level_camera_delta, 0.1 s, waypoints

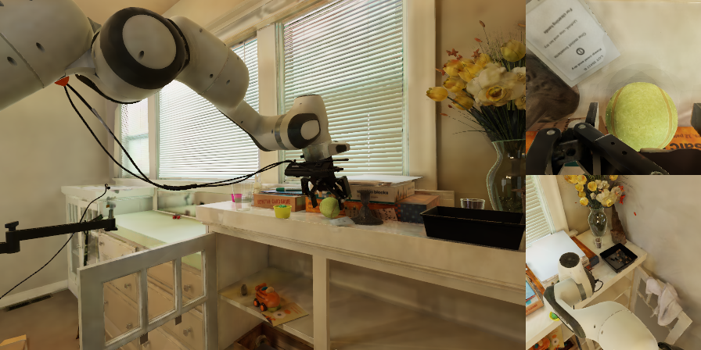R 202 134 798, 22 94 26, -76 0 65, 87. Camera 164, 0 3 100, 100 2 0

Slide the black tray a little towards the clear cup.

R500499500500500501499
